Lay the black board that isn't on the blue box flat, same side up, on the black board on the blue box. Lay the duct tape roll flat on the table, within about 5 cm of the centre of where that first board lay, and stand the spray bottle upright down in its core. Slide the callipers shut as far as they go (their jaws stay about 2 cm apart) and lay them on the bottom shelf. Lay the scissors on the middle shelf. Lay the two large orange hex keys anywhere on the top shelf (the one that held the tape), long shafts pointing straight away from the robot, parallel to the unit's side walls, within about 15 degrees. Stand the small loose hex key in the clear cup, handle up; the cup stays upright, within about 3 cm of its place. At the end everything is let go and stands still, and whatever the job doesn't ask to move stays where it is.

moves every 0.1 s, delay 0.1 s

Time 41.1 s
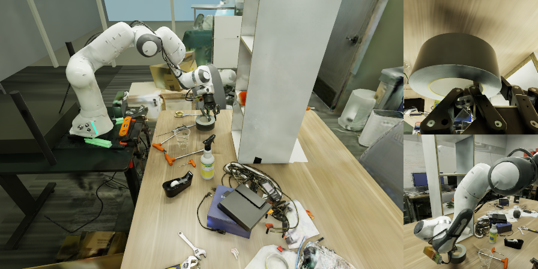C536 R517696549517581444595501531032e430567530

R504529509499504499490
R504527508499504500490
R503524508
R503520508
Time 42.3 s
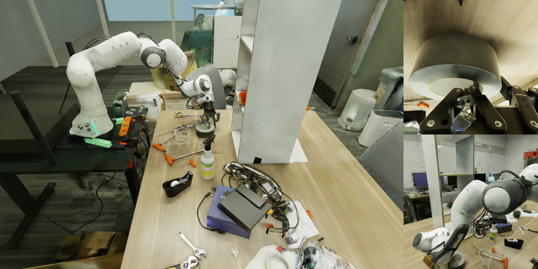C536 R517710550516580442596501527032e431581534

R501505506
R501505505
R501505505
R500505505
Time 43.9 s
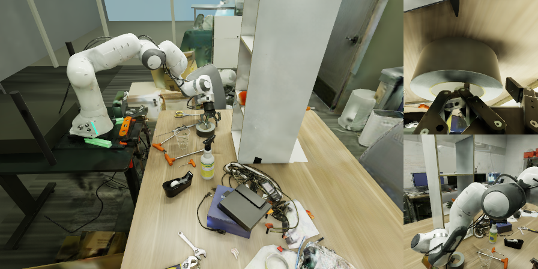C536 R518710553516580442596500526058e431581535

R474434514513495506500
R460446509518492510500
R451461502522490511500
R446474497524490512500
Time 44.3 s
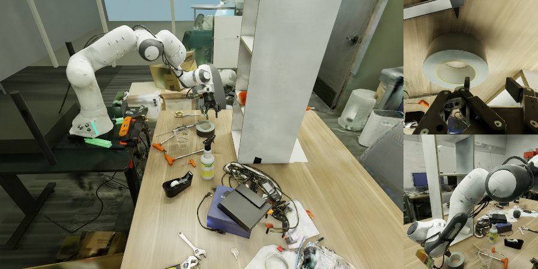C536 R516697560515587452595500530058e430570531

R442481495525490512500
R441483496526490512500
R441483498526490511500
R441484499526492511500
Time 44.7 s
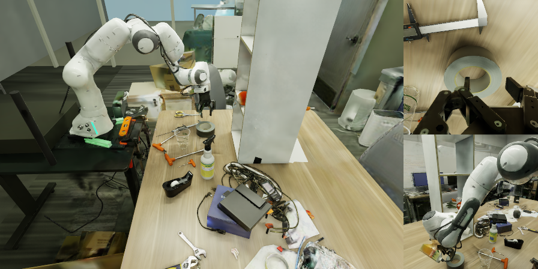C536 R504695562506598481592502539058e430556516

R442486499526493510500
R443490498526495510500e489475446
R445494497526497509500e491483444
R448501494525503508500
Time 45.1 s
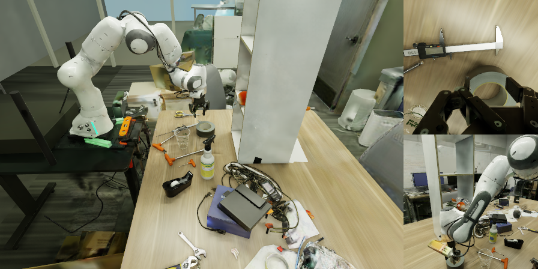C536 R492695563496600507591501542058e430552501

R452506494523507508500
R458508495519514506500
R464508499516518505500
R469504502512522503500
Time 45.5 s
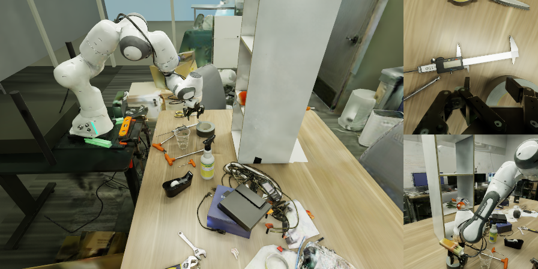C536 R484699560491596525594500533058e430554490

R472499505508525503500
R474494506504527503500
R476492503502528503500
R478490501499528502500
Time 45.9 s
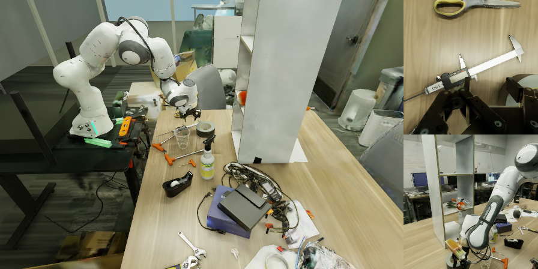C536 R479702561496593537600501509058e431556487

R479487498497528502500
R480483497496528502500
R480480496495528501500
R481479496495528501500
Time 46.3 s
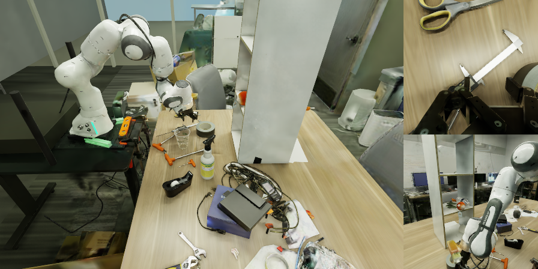C536 R476703563505593536597504477058e430553496

R480479495495528501500
R480478495495528502500
R481478495495529502500
R482478495495529502500
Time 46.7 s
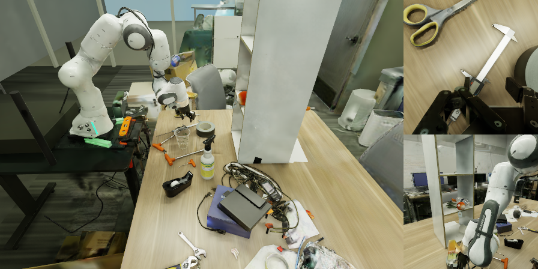C536 R474702563512595530587504450058e427548509

R482477495495529501500
R482477496496528501500
R482477496496528501500
R482478496496528501500
